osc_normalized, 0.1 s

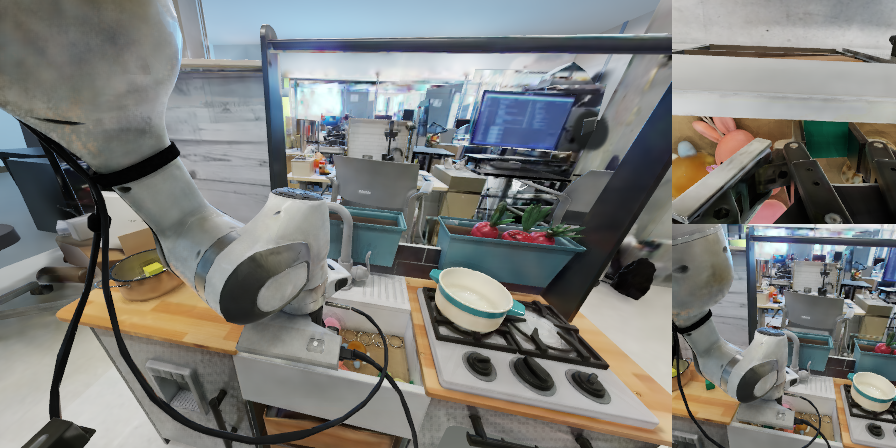R 581 -210 102, -1 -1 -100, -7 100 -1, 29. Camera 328 -305 528, 89 15 -43, 18 -98 5

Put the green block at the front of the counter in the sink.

[0.000, 0.000, 0.000, 0.007, 0.003, 0.000, 1.00]
